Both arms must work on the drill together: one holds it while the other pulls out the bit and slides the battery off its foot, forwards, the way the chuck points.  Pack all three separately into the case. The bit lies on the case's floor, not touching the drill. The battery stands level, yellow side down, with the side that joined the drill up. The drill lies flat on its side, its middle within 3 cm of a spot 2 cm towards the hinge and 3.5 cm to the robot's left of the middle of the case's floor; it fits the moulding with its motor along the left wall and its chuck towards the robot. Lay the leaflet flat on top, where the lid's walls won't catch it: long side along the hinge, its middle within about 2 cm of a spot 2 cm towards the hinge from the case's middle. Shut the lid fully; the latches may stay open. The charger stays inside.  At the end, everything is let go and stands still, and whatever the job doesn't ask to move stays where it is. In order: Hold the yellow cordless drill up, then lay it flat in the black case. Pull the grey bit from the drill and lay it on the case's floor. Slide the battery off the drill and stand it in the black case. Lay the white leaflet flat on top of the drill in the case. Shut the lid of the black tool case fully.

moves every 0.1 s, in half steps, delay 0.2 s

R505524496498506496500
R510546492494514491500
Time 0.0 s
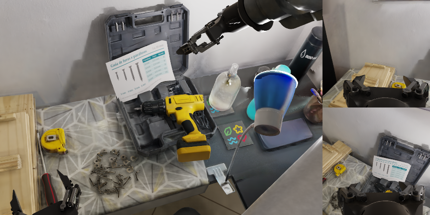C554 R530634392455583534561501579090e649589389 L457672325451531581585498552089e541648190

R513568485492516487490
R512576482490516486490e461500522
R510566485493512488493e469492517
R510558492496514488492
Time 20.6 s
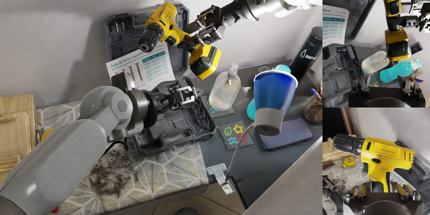C554 R529656415429570503507503600043e666582376 L541673388567547557564425487067e450622269

L508456520491492484506e492474519
L522466525496496492505
L531472526
L519484518
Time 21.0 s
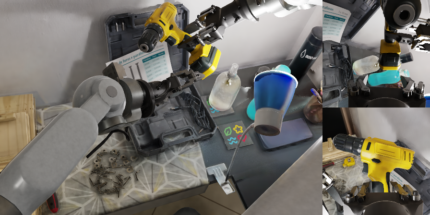C554 R529656415429570503507503600043e666582376 L541665390569543558554416498078e449619269

L503492509e498488511
L495500504e495490504
hold
hold
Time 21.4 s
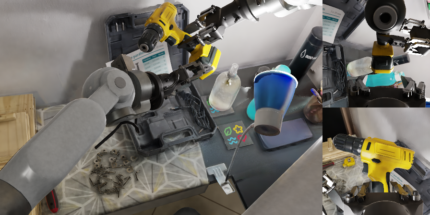C554 R529656415429570503507503600043e666582376 L545662393570542558553415498080e450618273

hold
L502504516
L505506532
L509506537500498500500
L506506533
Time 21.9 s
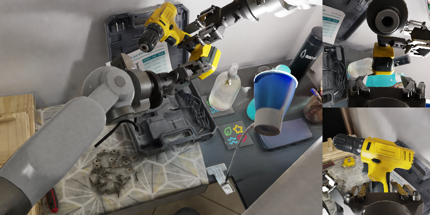C554 R529656415429570503507503600043e666582376 L544662395569542558553415498080e450618274

L505506528e506482531
L505506525e504476529
L501504513
L502504511
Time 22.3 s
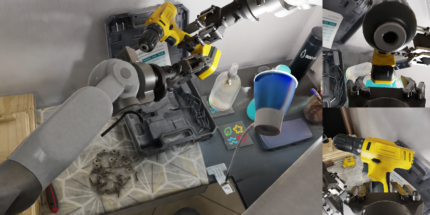C554 R529656415429570503507503600043e666582376 L546663401569542559553415499080e453617280

L504502512
L506502516
L505502513e503482521
L505502513e503480521
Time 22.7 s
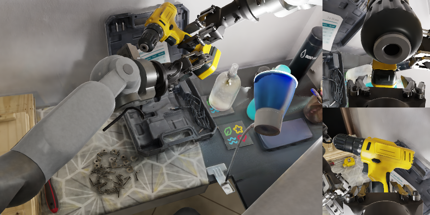C554 R529656415429570503507503600043e666582376 L547664403569542559553415499080e453616283

L502502508499500502460
L501502503500500500460
L500502500500500500460
L502500501500500500460
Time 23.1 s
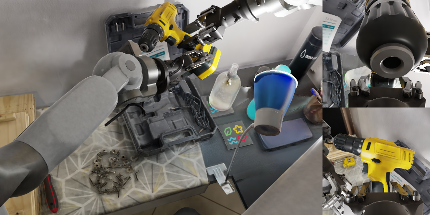C554 R529656415429570503507503600043e666582376 L547664405569542559553415499070e454614286

L502500501500500500460
L502500501500500500460
L503500499
L500500500
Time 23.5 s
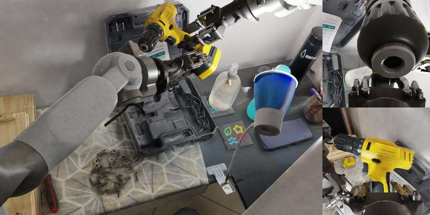C554 R529656415429570503507503600043e666582376 L547664405569542559553415499058e454613286

L500500500
hold
L498498492
L496496485
L492494473
R503502507 L490492464
R504504512 L489492456
R509506523 L487492452e474480463
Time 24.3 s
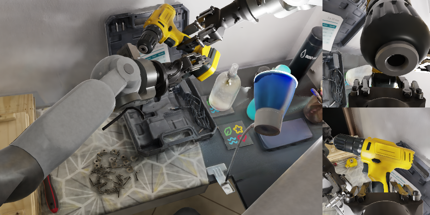C554 R528656413428569501505505600043e666582376 L546664402568542559553415499057e452613283

R513508531505504496490 L491496463e481480478
R504504505 L494492474
L494488474
L494488474
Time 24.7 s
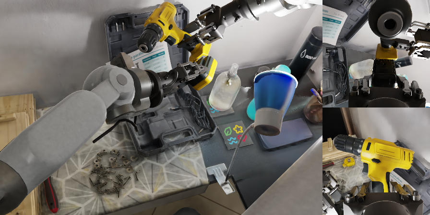C554 R529656415429570503506503600043e666582376 L544663395568543559553415500058e448611277

L495490479
L498492489
L497492491
L496492488
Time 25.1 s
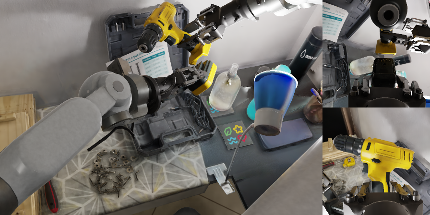C554 R529656415429570503506503600043e666582377 L542662390569543559553415500058e446610273

L493492486
L495494487e491482492
L496494488e492482494
L500492493
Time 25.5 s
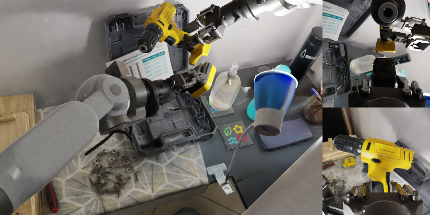C554 R529656415429570503506503600043e665582377 L542662388569543559553415500058e445609271

L499492497
L500494500
L500494500
L500494500
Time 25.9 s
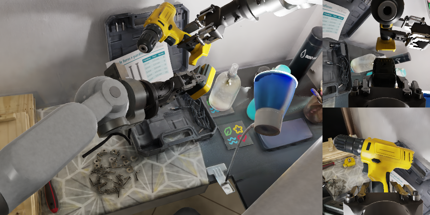C554 R529656415429570502506503600043e665582377 L541662387569543559553415500058e444607271

L500494500
L499496502
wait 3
L502512489
L505528479502502501490
L508542474504506505490
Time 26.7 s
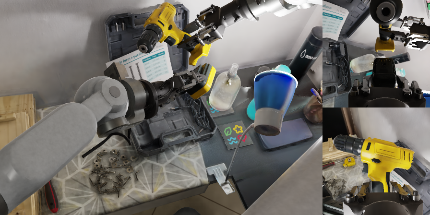C554 R529656415429570502506503600043e665582377 L541661387569542559553415499058e444607270

L507548476507510507490
L500542493514514512490
L494542505518518517490
L494536513521520519490
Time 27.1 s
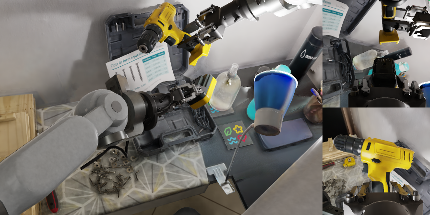C554 R529656415429570502506503600043e665582377 L542668383570542557556418491058e445609270

L490534515521520519490
L489534517521520519490
L488534518523522520490
L488534518523522520490
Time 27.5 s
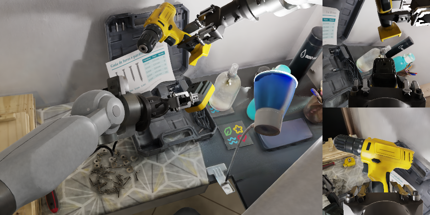C554 R529656415429570502506503600043e665582377 L541674385573543553563428471058e447609274

L488534518521520519490
L488534518521520519490e515506525
L489534517523520520490e516508526
L489532519521518519490
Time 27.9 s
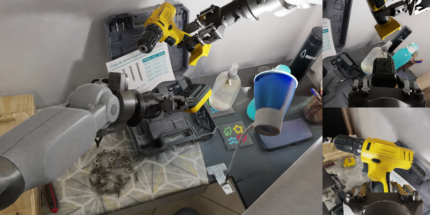C554 R529656415429570502506503600043e665582377 L540680388576544548565444449058e449608281

L492534516521520519490
L490532518523522520490
L486534517523520520490
L488532518521520519490e519510522
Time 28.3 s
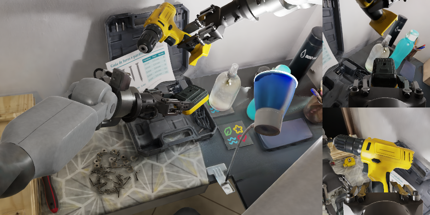C554 R529656415429570502506503600043e665582377 L539686391577547544562462432058e452609287

L489534517521520519490e520514521
L491532520521520519490
L490534518521520519490
L490546515518516517490
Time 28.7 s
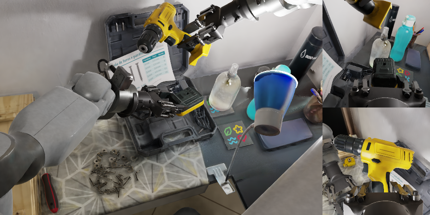C554 R529656415429570502506503600043e665582377 L537691393576550541556480419058e456609291

L489558512515512513490
L494566505509508508490e528548505
L496562502e527552499
L497546505
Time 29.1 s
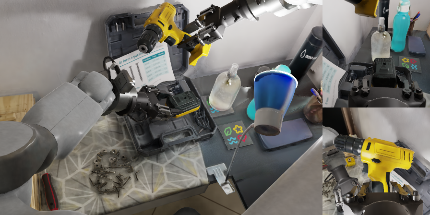C554 R529656415429570502506503600043e665582377 L536701396575554538545499411058e461612297

L499536504
L499532502
L500528500
L498524499
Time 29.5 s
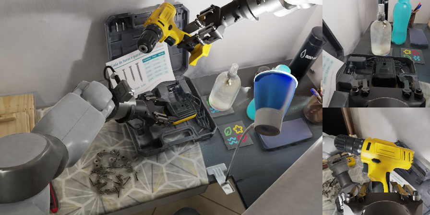C554 R529656415429570502506503600043e665582377 L535709397575554538545499411058e465619297

L500518500e510524492
L501516498e510524492
L502514501
L499518502
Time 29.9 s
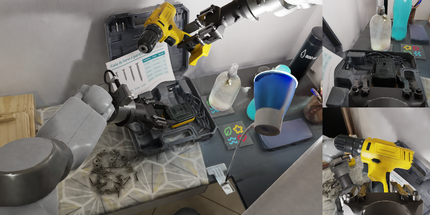C554 R529656415429570502506503600043e665582377 L535713396575554537545500410058e467623297

L499516502
L503510499502500501514
L501506498502500501509
L503504499500500500507
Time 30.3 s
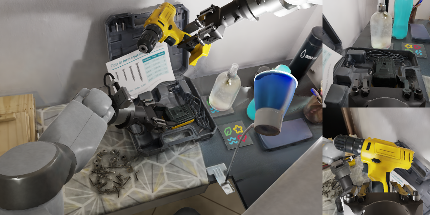C554 R529656415429570502506503600043e665582377 L535716397575554538545500411058e469625297

L499506497
L498506499
L500504500
L499504497
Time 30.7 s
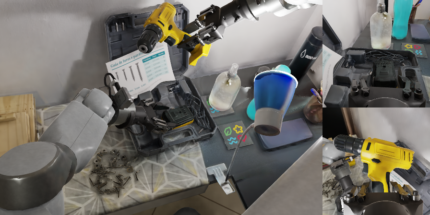C554 R529656415429570502506503600043e665582377 L535716397575554538545500411066e469625297

L501504498
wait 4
L492486497
L485472494
L472458495501496498500
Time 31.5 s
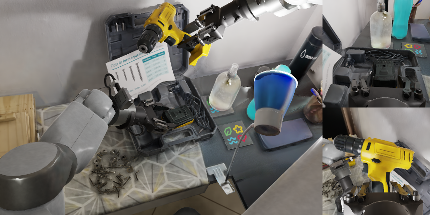C554 R529656415429570502506503600043e665582377 L536716396575554538545500411066e468625296

L466454496501492496500
L463462497498486489495
L461470500497478486495e473514450
L456482501497472483492e477526441
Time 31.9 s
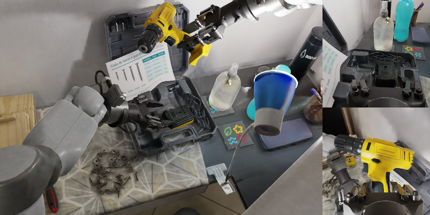C554 R529656415429570502506503600043e665582377 L530710395575554540548499412066e463622293

L458486501496470481495
L456488504496470481493
L454488503496468481495
L454490503496468481492
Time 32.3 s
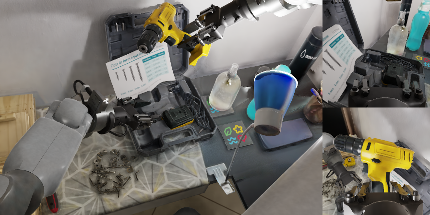C554 R529656415429570502506503600043e665582377 L520706396571546554564489424057e458625281

L456490501496470481494
L456488504497470479492
L453490505496468481495e499526448
L453492502496468481492
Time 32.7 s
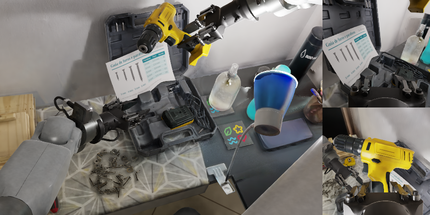C554 R529656415429570502506503600043e665582377 L510704397563538568578478441048e456629272

L454486503497468479494
L454488503496468481492
L454488503496470481495
L459492506496472481493
